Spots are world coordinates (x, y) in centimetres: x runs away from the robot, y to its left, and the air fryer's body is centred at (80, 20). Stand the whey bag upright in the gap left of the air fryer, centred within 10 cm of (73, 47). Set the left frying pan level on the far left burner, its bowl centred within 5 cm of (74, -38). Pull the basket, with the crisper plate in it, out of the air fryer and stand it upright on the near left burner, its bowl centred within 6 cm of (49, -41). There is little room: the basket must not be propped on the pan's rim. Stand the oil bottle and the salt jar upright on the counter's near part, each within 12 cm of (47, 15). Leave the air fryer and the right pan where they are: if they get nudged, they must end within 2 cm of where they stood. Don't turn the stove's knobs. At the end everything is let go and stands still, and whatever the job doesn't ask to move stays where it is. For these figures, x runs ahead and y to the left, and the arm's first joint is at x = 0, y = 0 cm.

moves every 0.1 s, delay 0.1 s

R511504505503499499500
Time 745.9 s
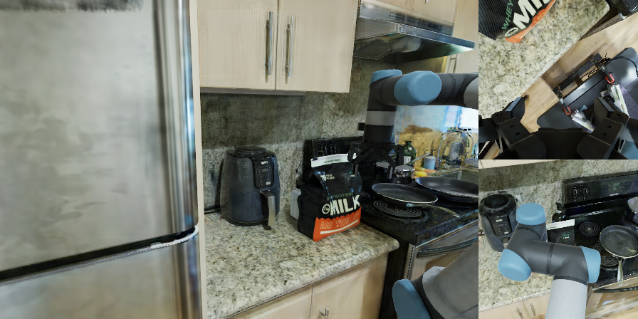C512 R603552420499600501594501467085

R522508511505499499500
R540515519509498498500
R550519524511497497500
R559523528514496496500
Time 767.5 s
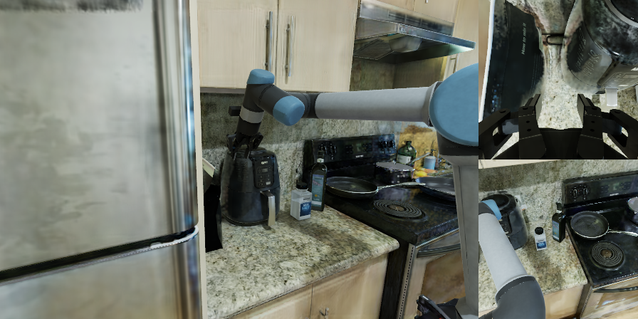C512 R508544459480589542590500544045

R563532514498500499500
R552547511499500500509
R544555510498500500509
R534560508499500500513
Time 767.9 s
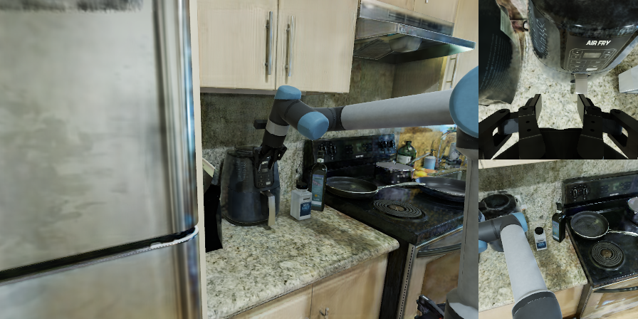C512 R528561463481590540590500543053

R531559507499500499505
R522546505500500499506
R517534503
R507516502
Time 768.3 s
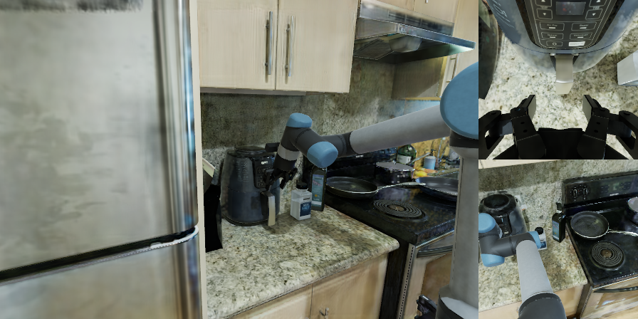C512 R536577465482590539590499543059

R503507500
hold
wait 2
R497510507
R494520514
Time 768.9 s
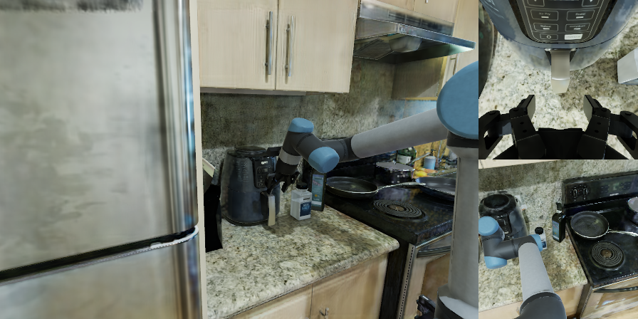C512 R537581466482590539590499543060

R491529519
R491530520499501500500
R492528517
R494524514
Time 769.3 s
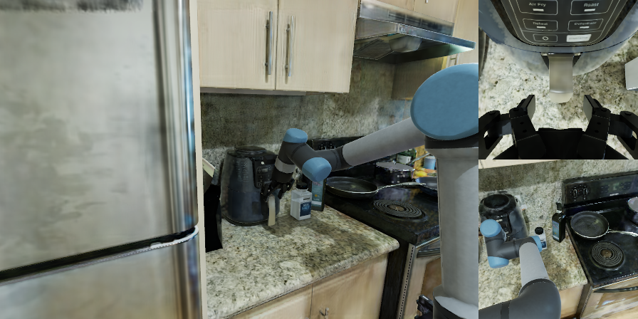C512 R534592472483591538590500543060

R495520511
R496519510
R497511506501500501460
R499504503501500501460
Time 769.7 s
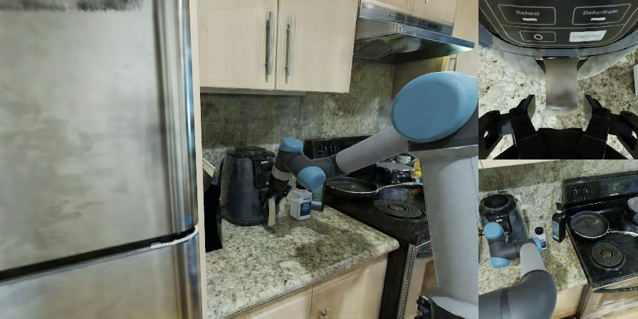C512 R533598475482591538590500543059

R500500501500500500460
R500499501500500500460
R500499501500500500471
R499499501500500500471
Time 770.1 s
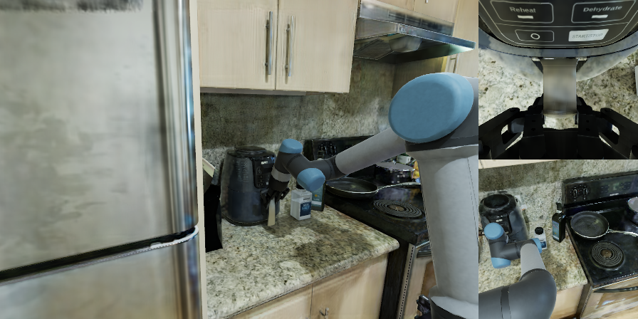C512 R533599476482591538590500543029

R499499501500500500471
hold
hold
hold
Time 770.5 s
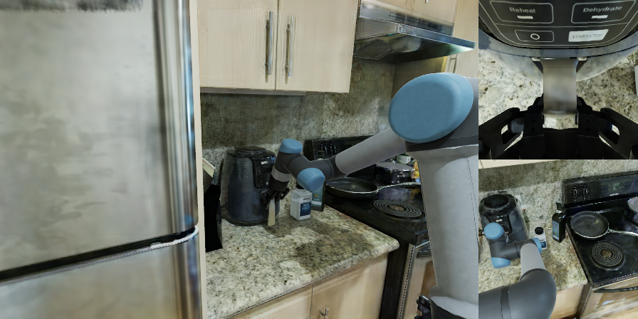C512 R533599476482591538591500543029

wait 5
R504499491
R509499481
R515498469
R517498464
R519497459
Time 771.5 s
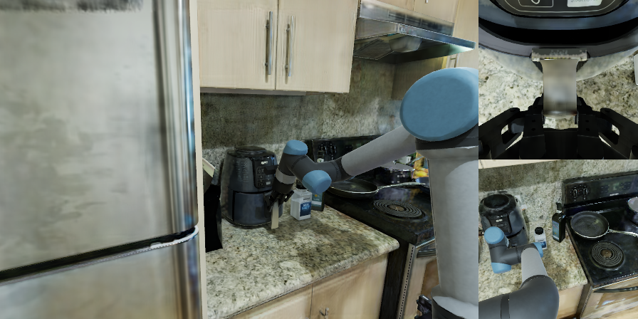C512 R538599466482591538591500543029

R519497459
R519496459
R519497459
R519497459
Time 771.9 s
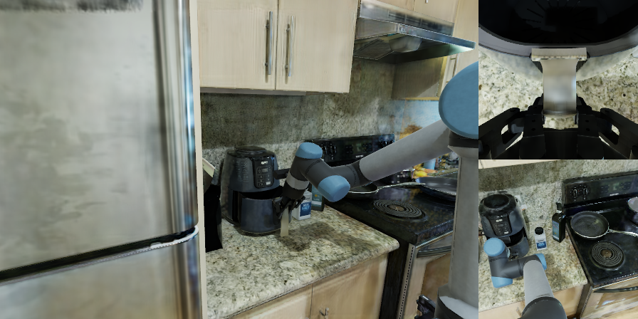C512 R545599451482591538590500543029

R519497459
R519497459
R519498459
R519499460
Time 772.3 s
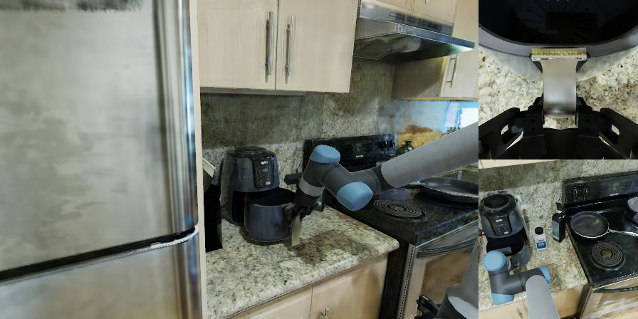C512 R552600436482591538590500543029

R519499461
R515499469
R512499476
R505499488
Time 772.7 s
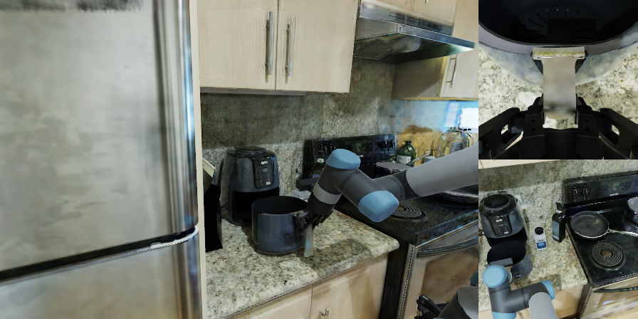C512 R557600424482591538590500543029

R502498495
R500499500
hold
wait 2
R500498500500499500540
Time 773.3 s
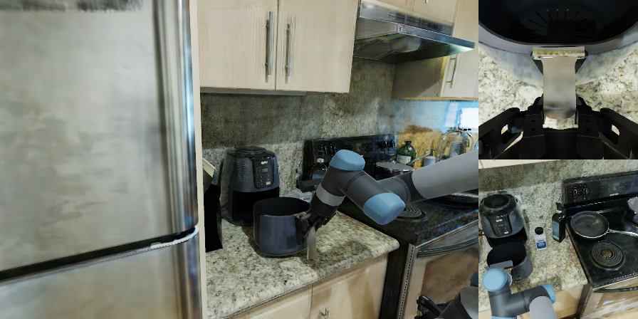C512 R558600423482591538590500543029

R500498500500499500540
R500498500500499500540
R500499501501500500540
R500499501501500500536
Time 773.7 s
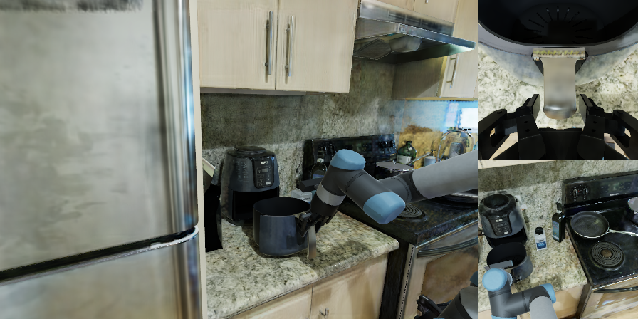C512 R558599423482591538590500543062

R500500500500500500523
R500501499499500500510
hold
hold
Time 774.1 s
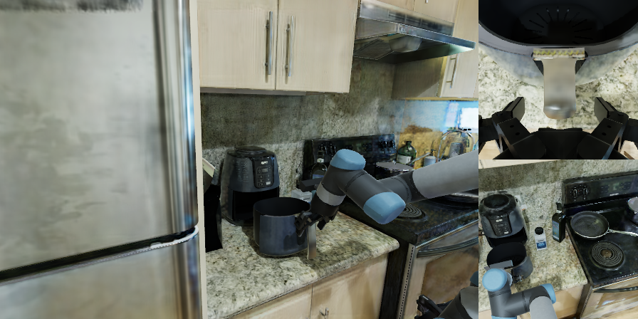C512 R558599423482591538590500543084

R501487499496500498500
R501474498492500496500
R501462497489501495500
R501460497488503495500
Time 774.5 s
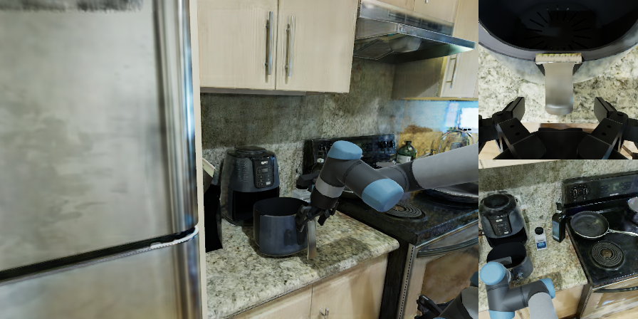C512 R558594422485594532590500543084

R501471499490511498500
R499484501493518500500
R498496504494532502500
R496497506492541502500
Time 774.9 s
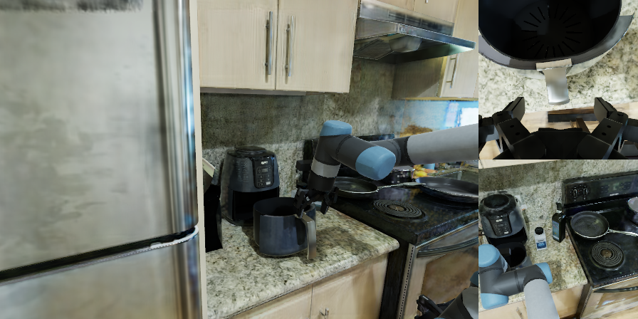C512 R558584422492597522597503523084

R496498508491549503500
R496498508491550503500
R496498508491551503500
R496498507490551503500
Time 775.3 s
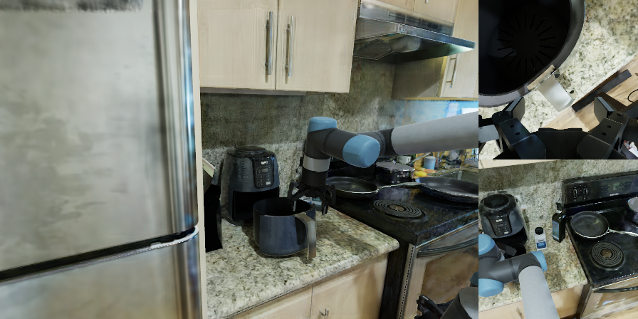C512 R557583425500599513591506460084

R496498507491549503500
R496498507491548503500
R497499506493536502500
R498500504495527502500
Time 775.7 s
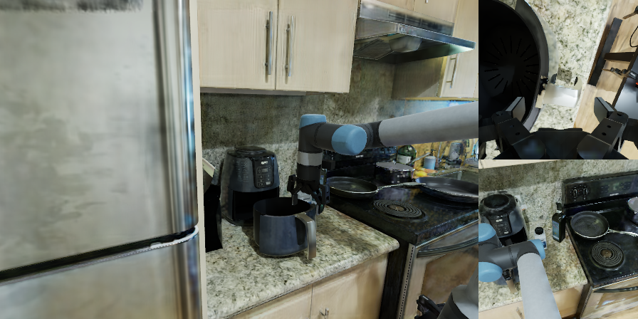C512 R556582428500600502552502415084

R499500502498512501500
R499501501499505500500
hold
hold
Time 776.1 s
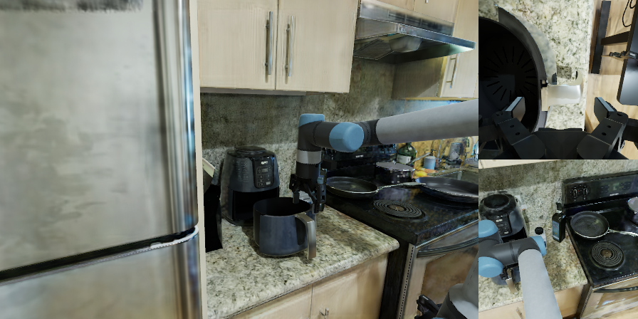C512 R556582428500600501543501410084

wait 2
R500510499
R501520498
R501526498
R501526498
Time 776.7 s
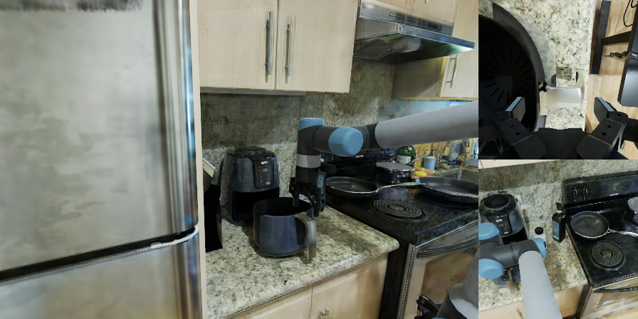C512 R556586428500600501544500410084

R500525499
R500525498
R500524499
R501522498
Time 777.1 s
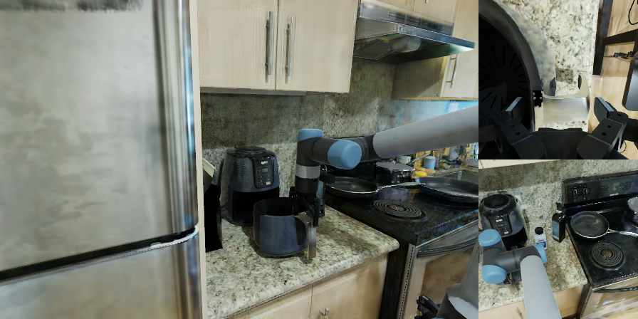C512 R556595428500600501544501410084

R501514499499500500460
R501507498499500500460
R501503499499500500460
R500502499500500500460
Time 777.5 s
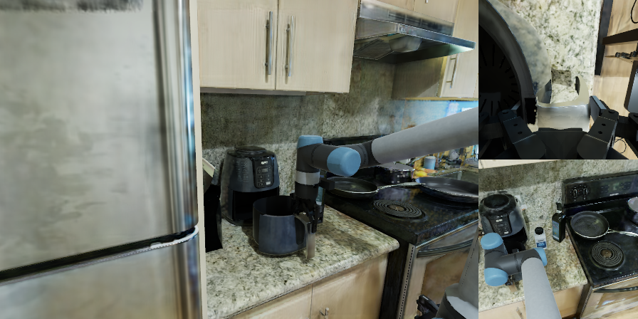C512 R556599428500600500544500410072

R500502499500500500460
R500501499500500500460
hold
hold
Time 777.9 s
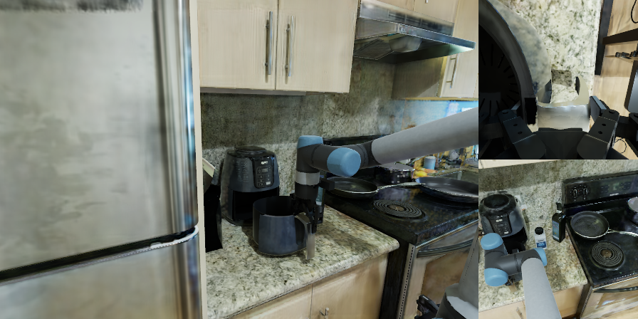C512 R556599428500600500544500410072

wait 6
R503491494
R506482489
R514475487
R519473489
R535477491
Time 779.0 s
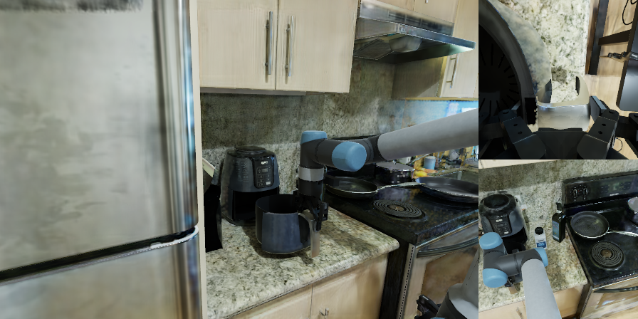C512 R560592424500600499544499410072

R547482492
R561485493
R565485493
R568485494
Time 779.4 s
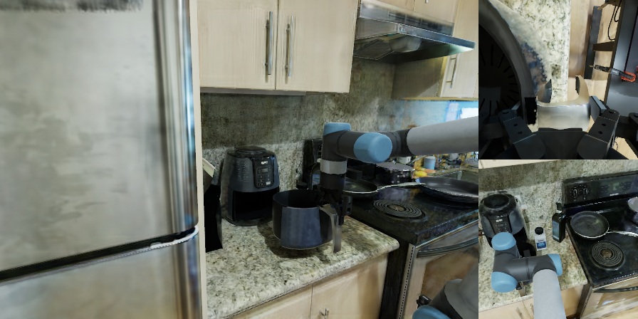C512 R580587420500600499544499410072

R568486496
R568487502
R568489506
R567491512
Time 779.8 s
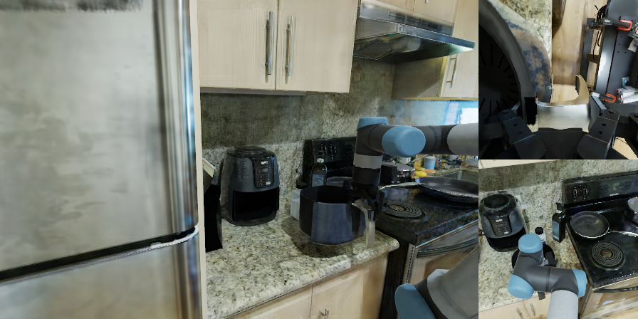C512 R605583420500600499544499410072

R567492515
R565493521
R565493525
R563494531501501500490
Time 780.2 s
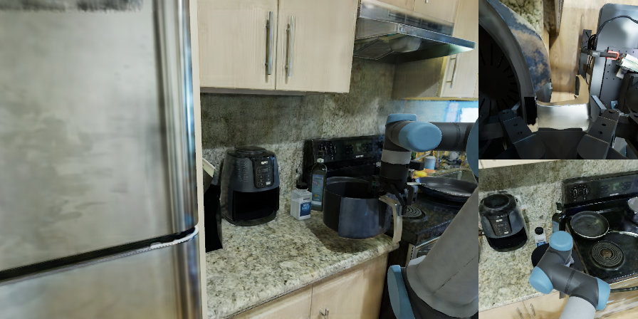C512 R626581426500600499544499410072

R563494533
R562494535
R562494535
R562494535
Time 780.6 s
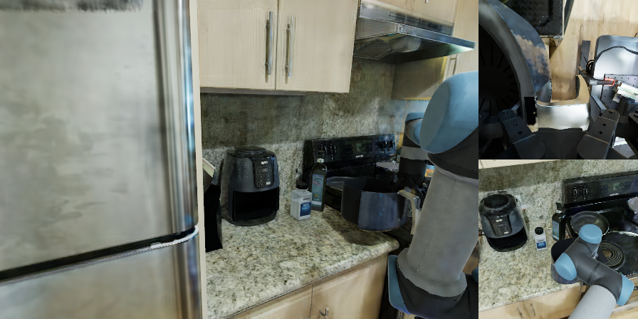C512 R652581438499600499543499410072

R562494535
R562494535502501499490
R562494535
R562494535
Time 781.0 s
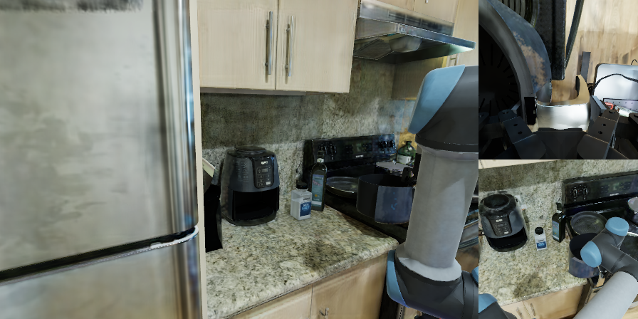C512 R674580450499600499542500409072

R562495535
R554496531
R547497527
R532501518
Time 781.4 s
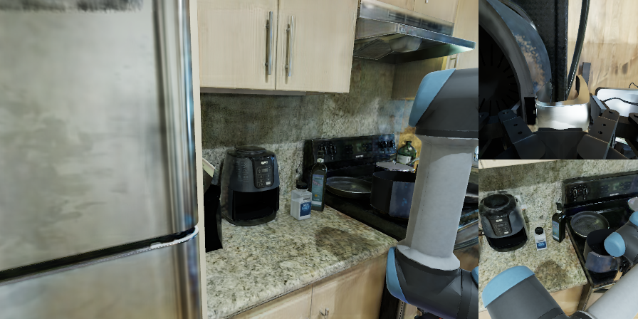C512 R694579461499600500542500409072

R522505513
R510509506
R506510505
R502511502
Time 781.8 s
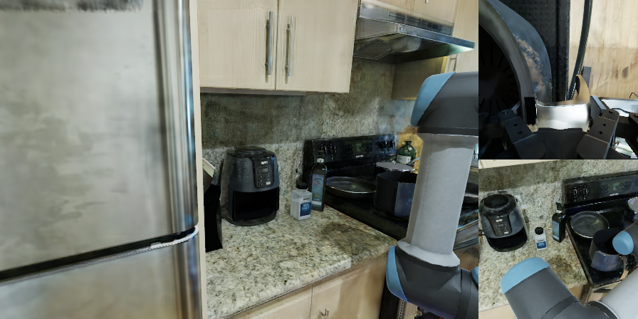C512 R699583464500600500542500409072

R501512502
R501507501
R501502501
hold
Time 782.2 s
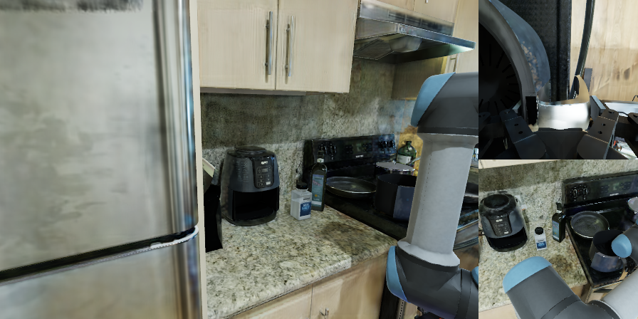C512 R700586464500600500542500409071

hold
R500500500500501500514
R500500500500501500514
R500499500500500500514
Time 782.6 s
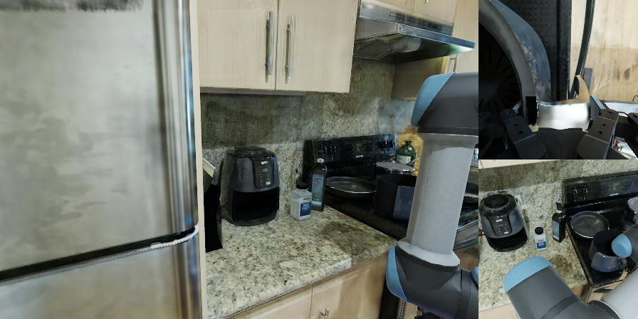C512 R700586464500600500541500409075

R500499500500500500510
hold
hold
hold
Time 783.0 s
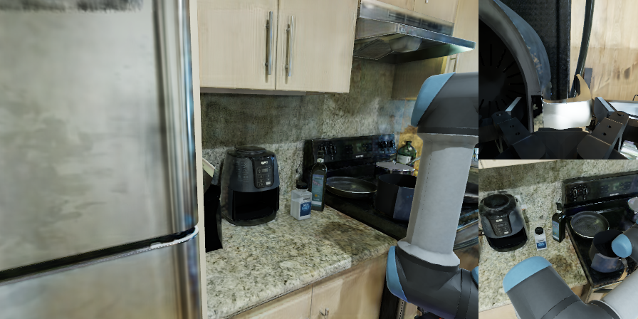C512 R700586464500600500541500409085

R500485500
R500471500
R498456501500499500500
R496452501
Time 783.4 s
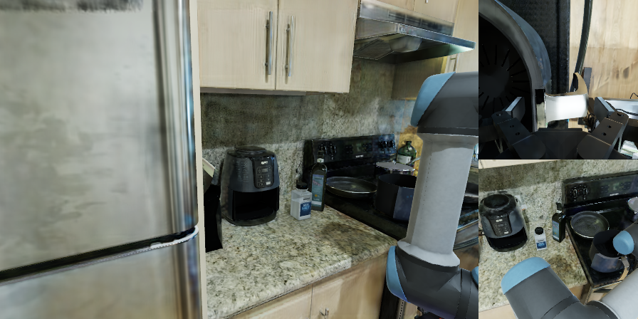C512 R699578464500600500542500409085

R483462504503494498500
R470476507505489498500
R448490512508481496500
R435495515510477496500
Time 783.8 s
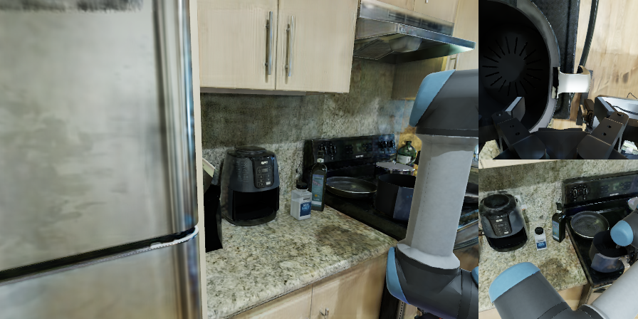C512 R690567467502600505552504415085

R425498517511474495500
R424498517511474496500
R423499517511474496500
R423501517511474496500
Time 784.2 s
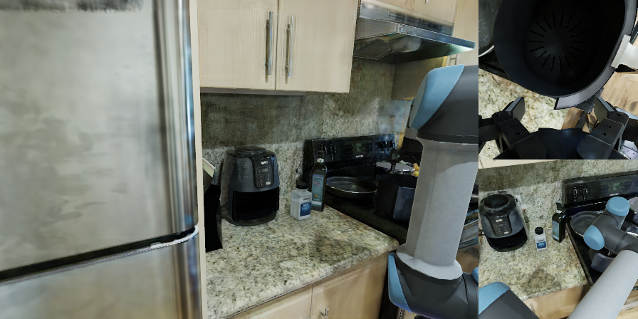C512 R666567473504598518575510434085

R424503519511474495500
R424504520511474495500
R424506520511474496500
R424507520511474496500
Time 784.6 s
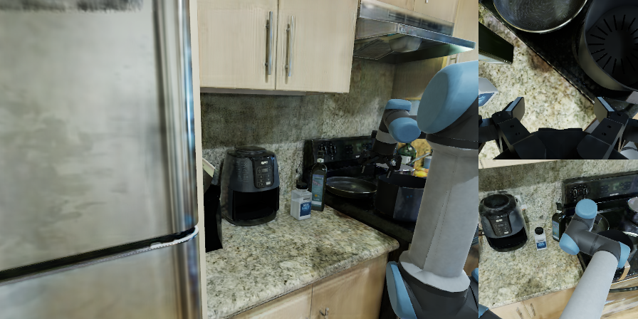C512 R635567481500594535594512468085

R424510521510475496500
R424511522510475496500
R425513522510475496500
R426513522510475496500
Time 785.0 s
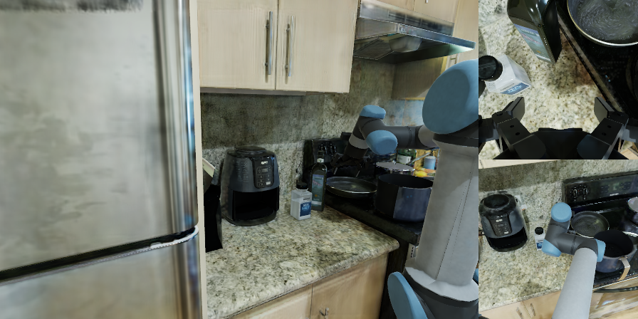C512 R608570490492588546600509501085

R428514521510476496500
R430513521509477496500
R446510517507482497500
R460507513505487498500
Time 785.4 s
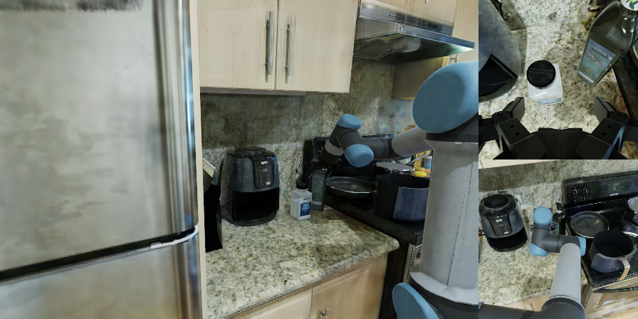C512 R583574498482583553595502530085

R481504506503494499500
R491502502
hold
hold
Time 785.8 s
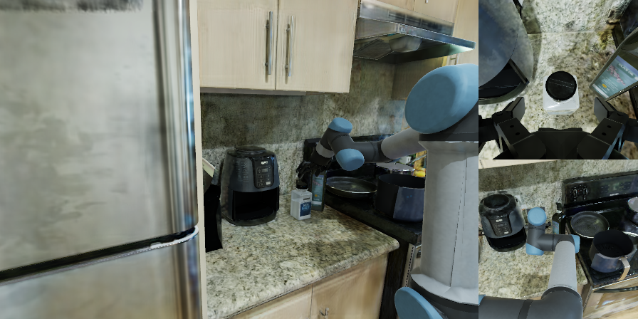C512 R578575499480582554594500535085

hold
R497509506
R496518513
R494527520
R494529523
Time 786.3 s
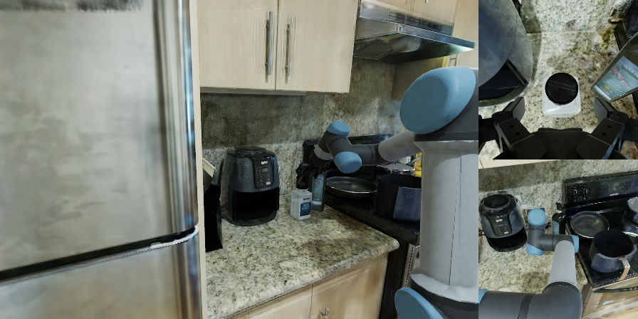C512 R577580503480582554594500535085

R494526520
R495522516
R496517512
R496516512
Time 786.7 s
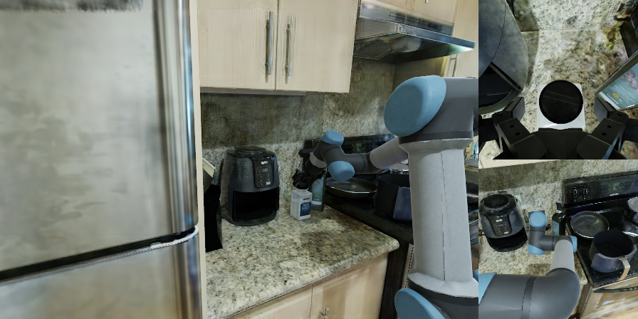C512 R575588508480582554593500535085

R498509508500501500460
R499504504500501500460
R500500501500500500460
R500500501500500500460
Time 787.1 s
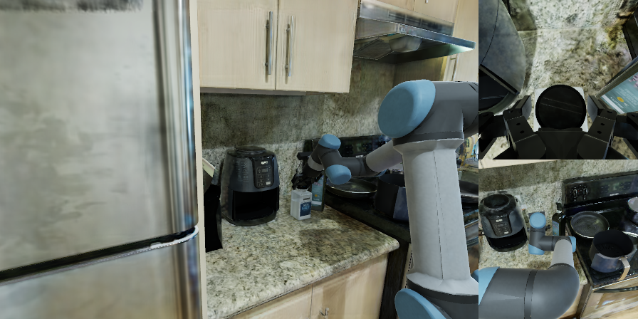C512 R575592511480582554594500535053

R500500501500500500460
R500500501500500500460
R500500500500500500460
R500500500500500500460
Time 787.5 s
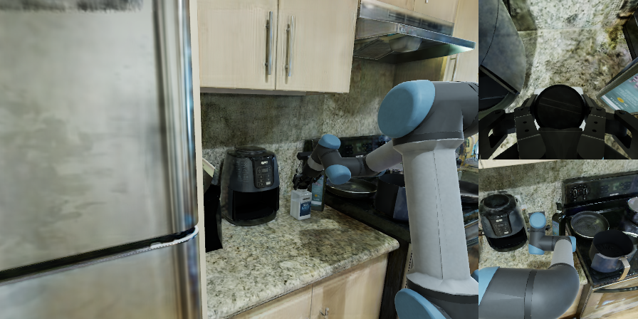C512 R574592511480582554594500535052

hold
hold
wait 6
R498491497
R497482493
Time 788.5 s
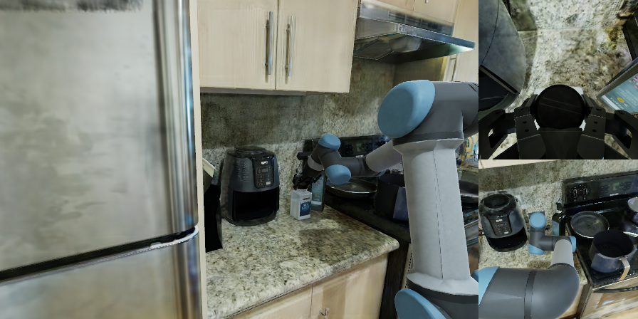C512 R574591511480582554594500535052

R491480483500498500490
R486483474501497500490
R478489458501494500490
R473492448501492500490
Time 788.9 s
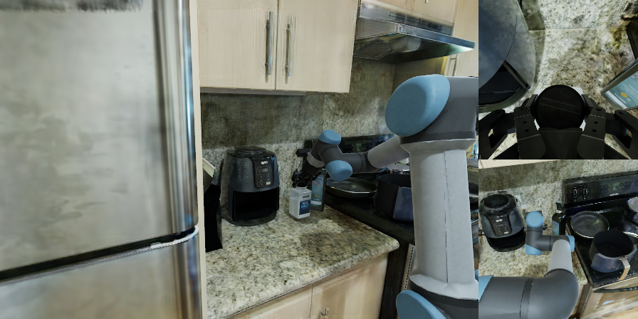C512 R571587504479582553593500537052

R469495440500491500490
R468495438501491500490
R468496436501491500490
R468497437501491501490
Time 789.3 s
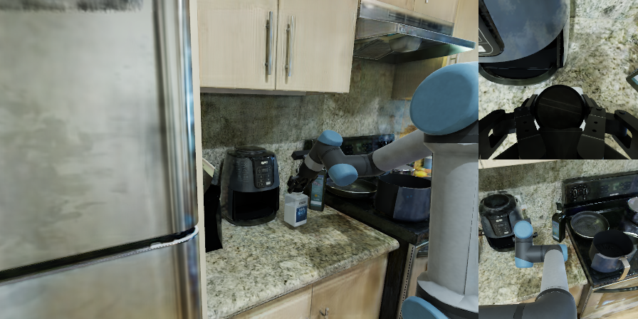C512 R560586483473582550588500547052

R468498437501491501490
R468499437501491500490
R471500443501492500490
R474500450500493500490
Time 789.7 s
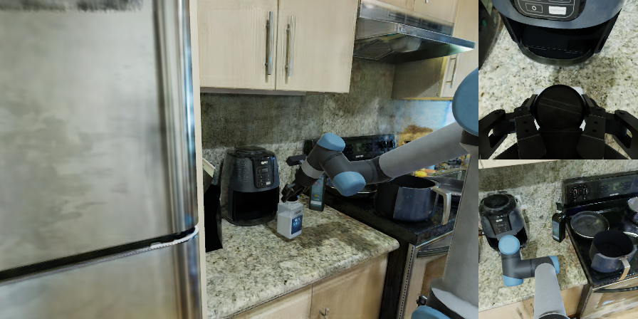C512 R547586457467582546581500558052

R483504467500495501490
R489508478501497500490
R496513491
R498514495
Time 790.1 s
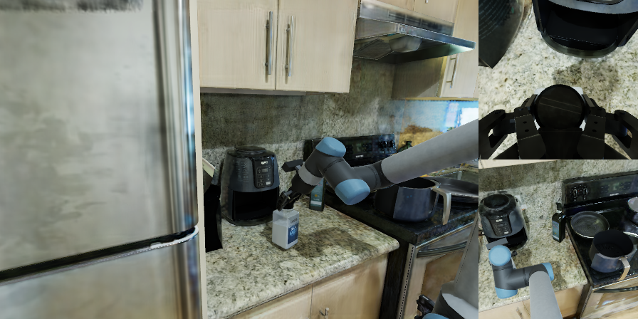C512 R542589448465582545578500562052

R500510499
R500504499
hold
hold
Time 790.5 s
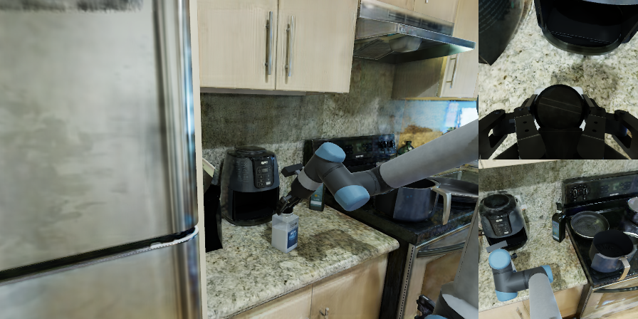C512 R542592448465582545578500562052

R500500499500500500530
R500500499500500500530
R500500500500500500530
R500499500500500500524
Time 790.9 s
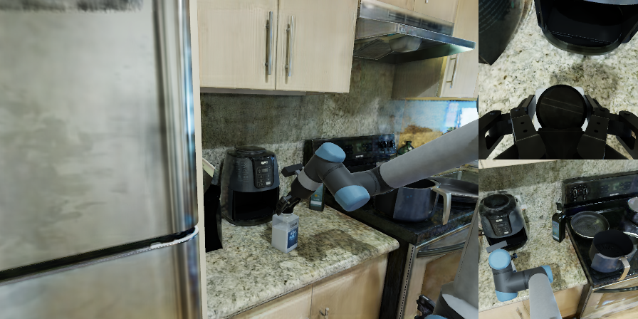C512 R542592448465582545579500562071

R500499500500500500511
hold
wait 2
R506488494
R511476487
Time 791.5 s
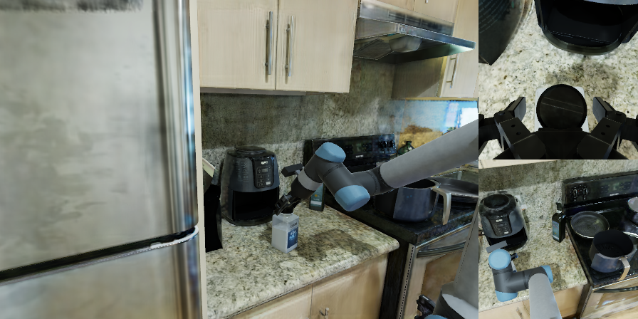C512 R542591447465582545579500562082

R518462483
R521459483500501501500
R527462501501503501500
R531469518503505502500
